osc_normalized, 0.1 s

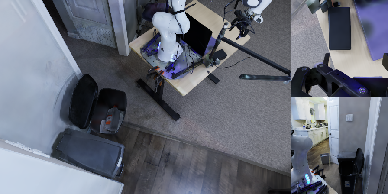R 288 415 213, -13 -33 -94, -94 33 2, 88. Camera 639 -798 1280, -34 30 -89, 67 74 0

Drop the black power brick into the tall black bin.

[-0.001, -0.033, -0.067, 0.002, 0.005, 0.006, -1.00]
